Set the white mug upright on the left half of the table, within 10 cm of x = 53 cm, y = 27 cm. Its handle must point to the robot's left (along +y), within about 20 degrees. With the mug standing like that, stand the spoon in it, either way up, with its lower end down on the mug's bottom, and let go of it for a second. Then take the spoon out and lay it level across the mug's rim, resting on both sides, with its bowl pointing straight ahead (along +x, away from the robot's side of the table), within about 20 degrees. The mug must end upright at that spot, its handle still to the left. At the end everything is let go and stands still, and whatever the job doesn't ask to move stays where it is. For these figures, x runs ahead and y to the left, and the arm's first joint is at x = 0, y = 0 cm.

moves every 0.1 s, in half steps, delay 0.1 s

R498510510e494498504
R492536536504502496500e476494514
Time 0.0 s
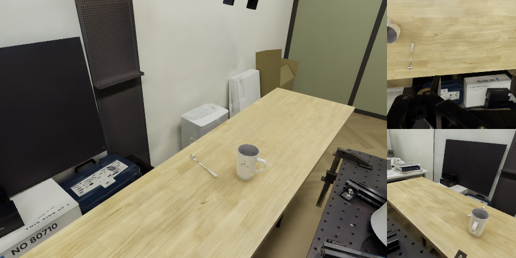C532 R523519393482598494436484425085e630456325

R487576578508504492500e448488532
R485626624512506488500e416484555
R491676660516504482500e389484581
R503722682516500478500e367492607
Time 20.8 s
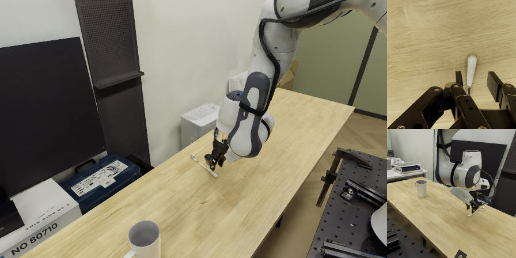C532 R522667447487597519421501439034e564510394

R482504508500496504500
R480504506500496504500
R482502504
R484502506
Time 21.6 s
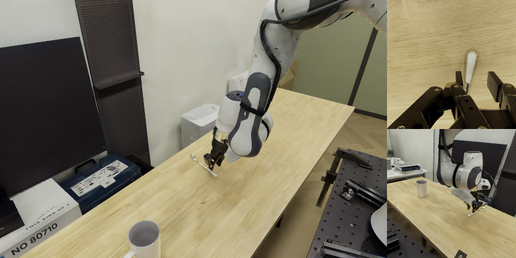C532 R520667448485597519423501437034e565511396

hold
hold
hold
hold
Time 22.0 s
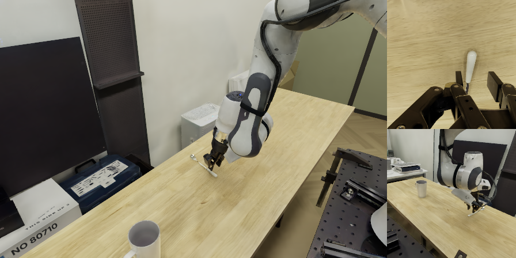C532 R520667448485597519422500437034e566512396

hold
hold
R502506500
R502514500500502500500
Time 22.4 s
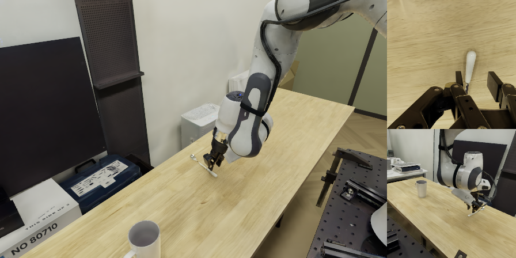C532 R520667448485597519422500437034e566512396

R502528498500504500500
R500536500
R498538502502506500500
R498530504
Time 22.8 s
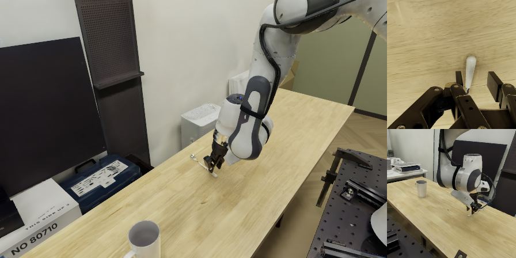C532 R520670447485597518421499438034e565513396

R498526506
R500522508
R502520510
R502516512
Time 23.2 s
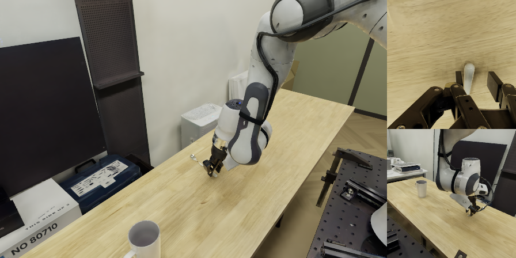C532 R520674446485597518421499439034e564517397

R504514512
R504514510
R504512510
R504510510
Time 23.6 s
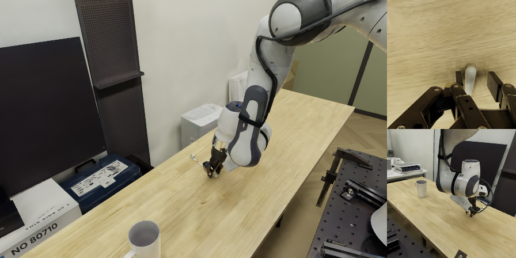C532 R520676447485597518421499439034e564519397

R504508510
R504506510
R504504508
R504502508
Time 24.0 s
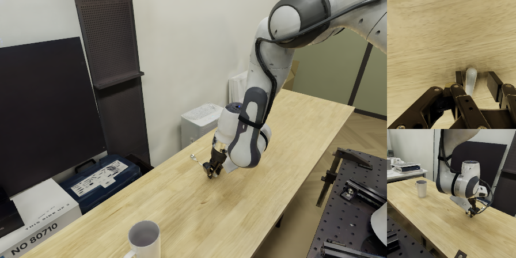C532 R520677447484597518421499439034e564520397

R504502508
R502502506
hold
hold
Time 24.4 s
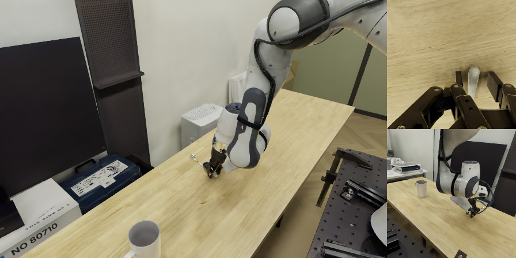C532 R520677447485597519420500441034e563521397

hold
R502500502500498500466
R502498502500498500466
R502498500498498500469
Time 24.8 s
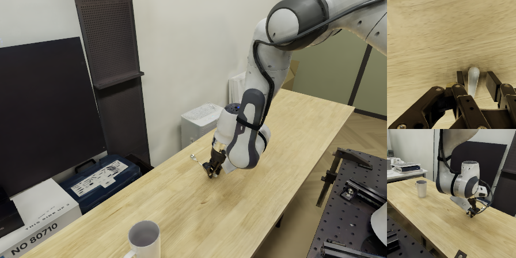C532 R520677448485597520419500441031e562521396

R504500500498498498478
R504500498498498498487
R504500498498500498488
R504500498498500498488
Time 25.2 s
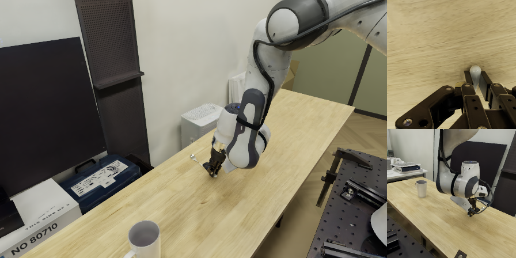C532 R520677448485597520420500440013e562521396

R504500498
R504500498
R504500496
R502500496
R502500496
R502490494
R502480494
R496452480494502496490
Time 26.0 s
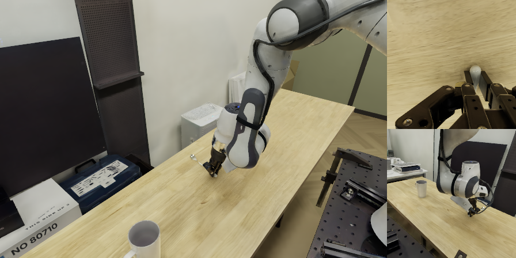C532 R520677448485597520420500440013e562520396

R488426466490504494490
R474396436484506490490
R463376410478508486490
R459366390474510484490
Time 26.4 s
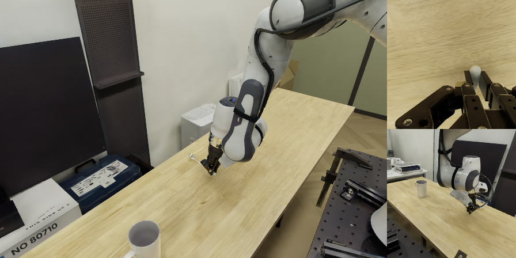C532 R518673446489598516419500441013e563516395

R461362380474512482490
R465366378474514482490
R467370378474516480490
R467374380474516480490
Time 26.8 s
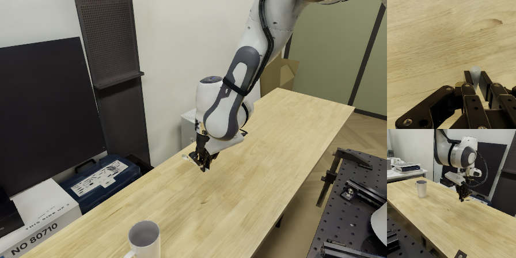C532 R509654429499600500418499443013e565498388

R467376384476516482490
R465380388476516482490
R465382392476518482490
R461386394476518482490
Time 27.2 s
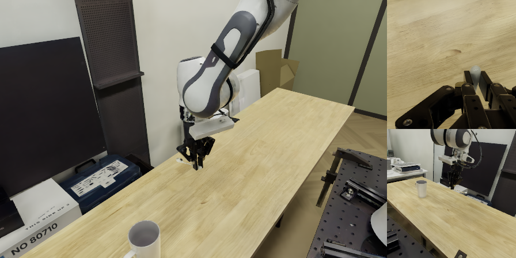C532 R503639413507599486415498447013e568488382

R457390396476518482490
R457412406478518482490
R457434414480516484490
R459450422482516484490
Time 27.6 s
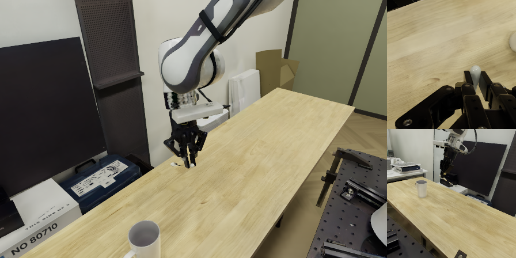C532 R497622394515594468413497452013e569482376

R472472450490514488490
R468480448490514486490
R464484440486516486490
R453486428482518484490
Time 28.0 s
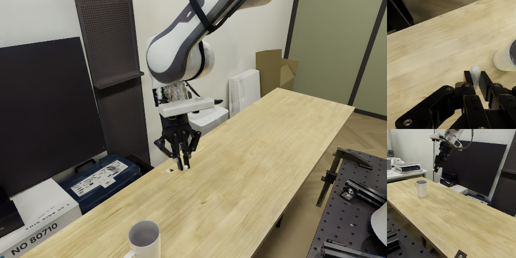C532 R493616384519589459411497454013e568482375

R460492446488516488490
R458494444486514486490
R456492438484516486490
R451488428482516484490
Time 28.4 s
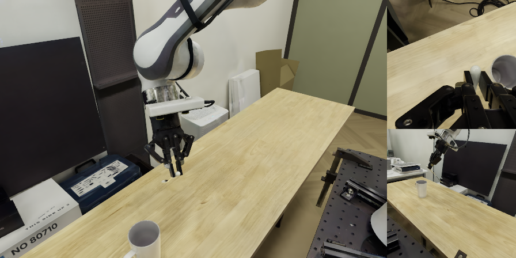C532 R488613373521583449409497458013e565484375

R458494446488514486490
R458494442486514486490
R456492436484516484490
R451490428482516482490
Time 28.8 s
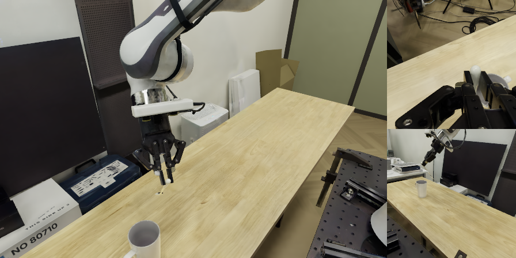C532 R483610362522576439408496461013e562488376

R460496446488514484490
R460498448488514486490
R464498452490514486490
R466498456490512486490
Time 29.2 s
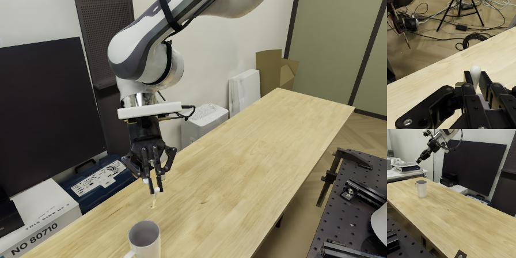C532 R478607352523569431407496464013e559492376

R470498462492512486490
R472502468494510486490
R476504474496510486490
R478506480498510488490
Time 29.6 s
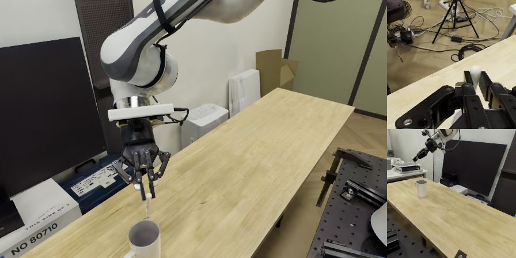C532 R476605347523564426406495466013e558495377

R480506482500510488490
R482506484500510488490
R484506484500510488490
R484506484500508488490
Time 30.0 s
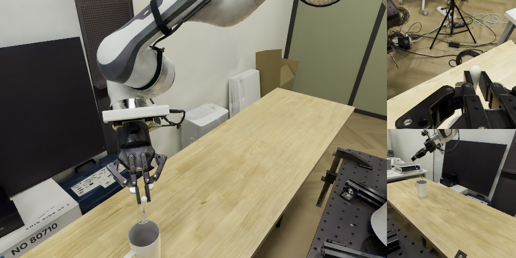C532 R473604343523560423405495468013e556497377

R486508488502508488490
R488508492504508488490
R490510496506508488490
R492510498506508490490
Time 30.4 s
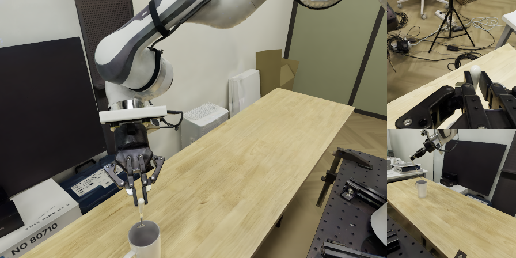C532 R473604342523558422405495468013e556498377

R492510500506506490490
R494510500506506490490
R494510500506506490490
R496510502506504492490
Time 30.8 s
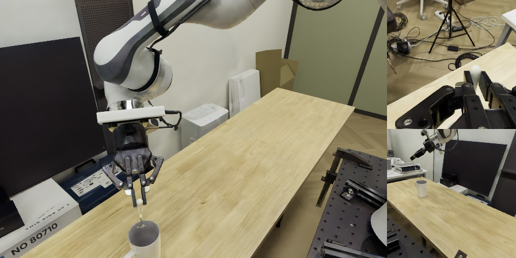C532 R472604341523558422405497470013e555498377

R500508504504502496490
R502508508
R502506508
R502504506
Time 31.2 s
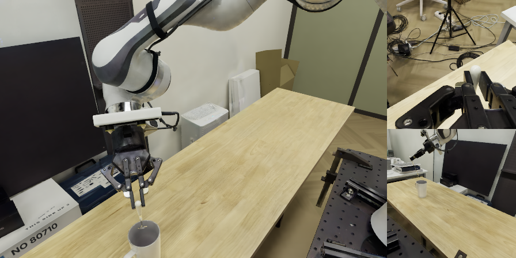C532 R471605341523559422404500472013e555499377

hold
hold
hold
hold
hold
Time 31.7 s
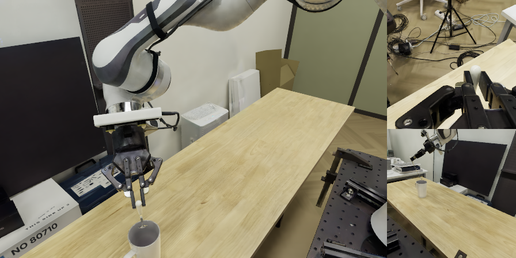C532 R471605341523559423404500472013e555499377

R500510502
R500522504
R498550506
R496576508
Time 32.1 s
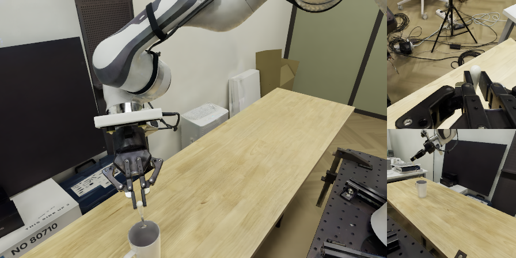C532 R472606342524559423404501471013e555499377

R492596510
R490604510
R488582508
R486578508498498506490
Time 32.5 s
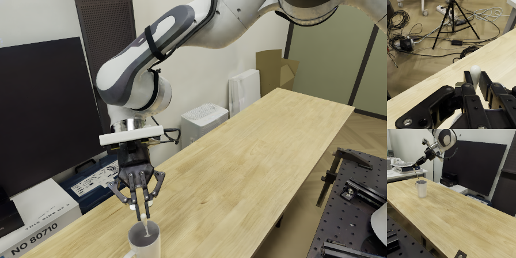C532 R472619343524560423404503472013e551507378

R486570508498498506490
R486562508498498506490
R486556508498498506490
R488548508498498506490
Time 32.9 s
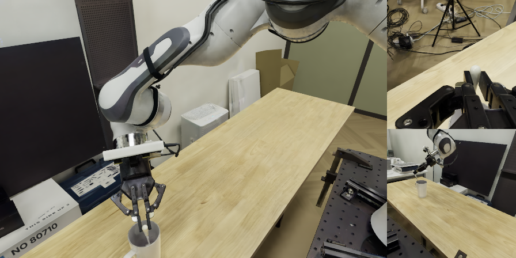C532 R472629344524559423404503472013e549514379

R488542508498498506490
R490536506498498506490
R490526504498498506490
R492522504498498506490
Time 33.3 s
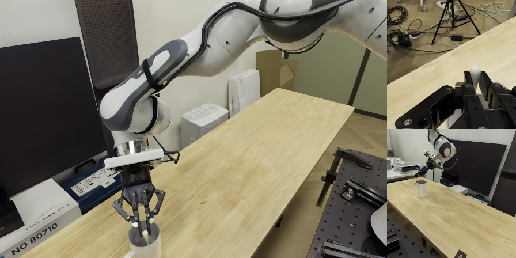C532 R471634345524559423404503472013e548519379

R492520504498498506490
R494520504498498506490
R496520504498498506490
R496518502498498506490
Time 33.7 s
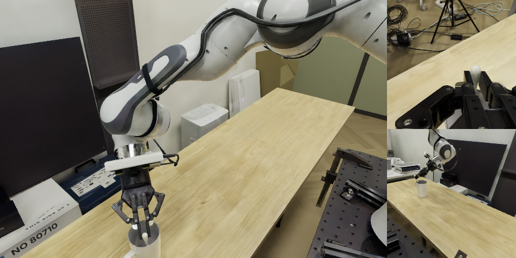C532 R471637346524559423404503472013e547522379

R496516502498498506490
R496512502498498506490
R496508500498498506490
R496506500498498506490
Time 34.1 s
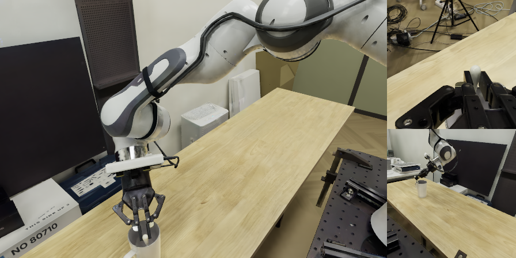C532 R471639346524559423404503472013e547524379

R496504500
R496504500
R496502500
hold
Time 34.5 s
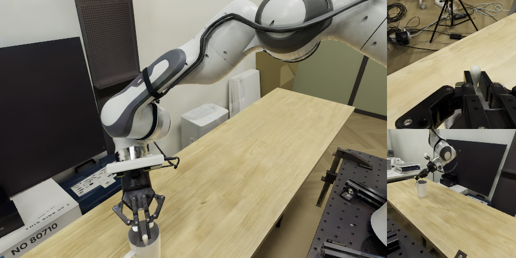C532 R471640346524559423404501471013e547524379

hold
R500500498500500500521
R500498498500500500521
R500498498500502500521
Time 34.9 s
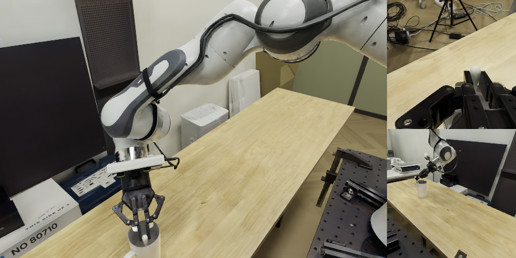C532 R470640346523559423404500471017e547524379

R500498500500502500512
R502500496
R504500494
R504502490
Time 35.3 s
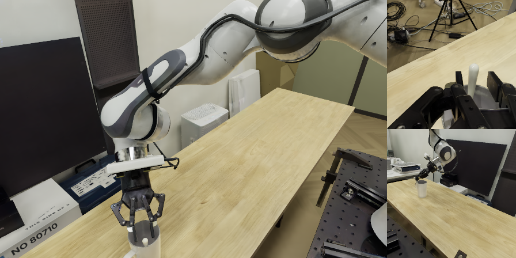C532 R470640346523560423404500471034e547524379

R506504488
R506504486
R508504486
R506502488
R506500490
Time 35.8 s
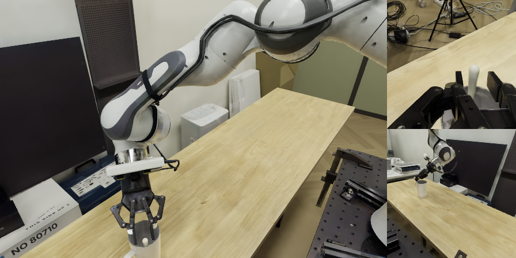C532 R470641345523560423404500471034e546524379

R504498492
R504496494
R504496494
R504496494
R504496494
R502494494
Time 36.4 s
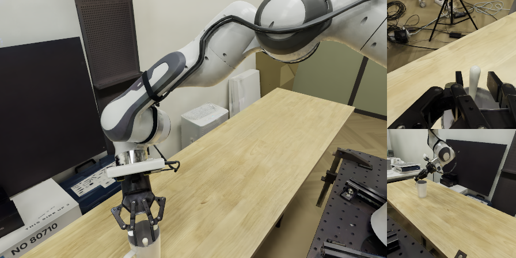C532 R471641344523560423404500471034e546524379

R502494496
R502492498
R502492500
R502492502
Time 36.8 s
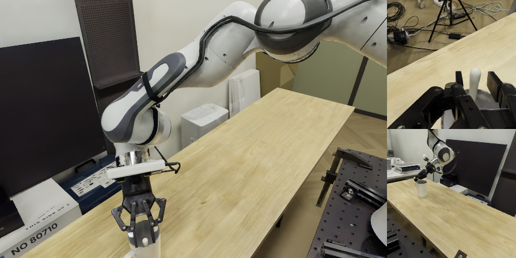C532 R471642344523559423404500472034e546524379

R502492502
R500494502
hold
hold
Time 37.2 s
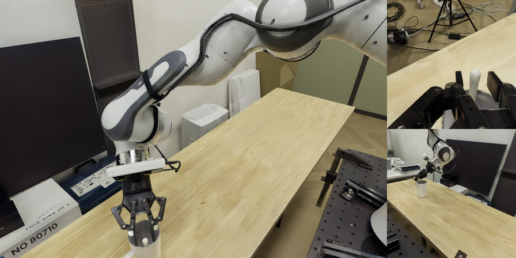C532 R471641344523559423404500472034e547523379

hold
hold
hold
R500502500500500500466
R500502500500500500466
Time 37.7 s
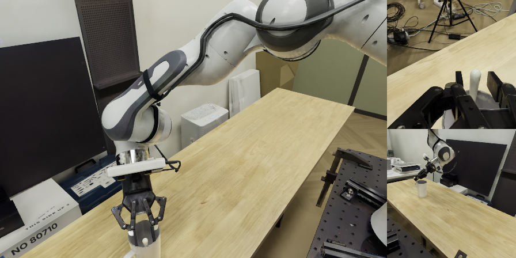C532 R471640344523559423404500472033e547523379

R500502500500500500469
R500500500500500500479
R500500500500500500487
R500500500500500500487
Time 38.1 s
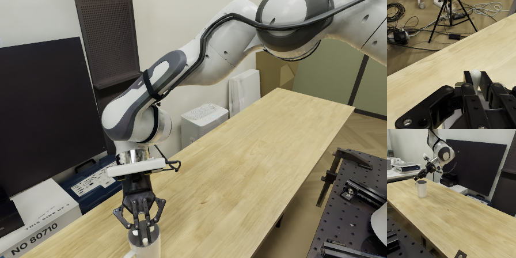C532 R471640344523559423404500472013e547523379

R500500500500500500487
hold
R500494502498500498490
R498486504496500498490
R498464504494500498490
R498440504490498496490
R502406496494498496490
R506382488
R512362476504500498490
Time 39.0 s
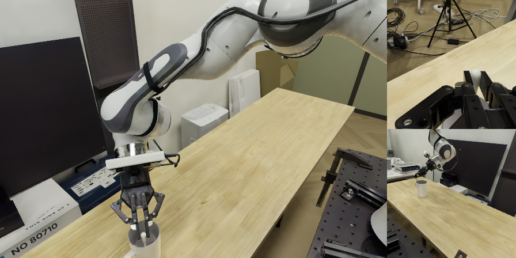C532 R470635344523557421404499472013e548522380

R522350468508500496490
R530368470516496498490
R532390476524494500490
R532440488534488504490
